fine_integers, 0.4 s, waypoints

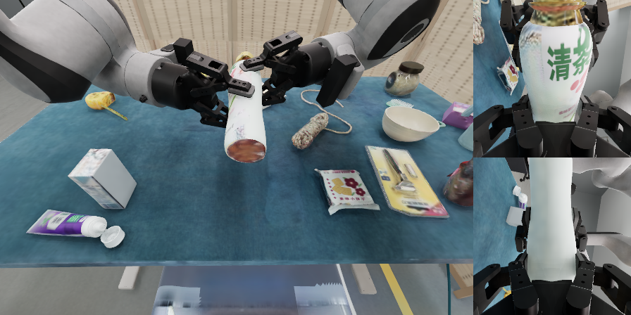R 426 4 186, -42 91 -8, -21 -1 98, 53. L 368 13 174, -35 -93 -8, -22 0 98, 53. Camera 87 19 339, 70 2 -72, 2 -100 -1
42557,387,18607,6828,-20924,-20170,5310,36820,1304,17391,15819,-4593,-1179,5335

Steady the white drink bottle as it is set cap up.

40449,815,19522,10423,-22614,-20151,1351,35410,1603,16967,15993,-6979,1260,1317
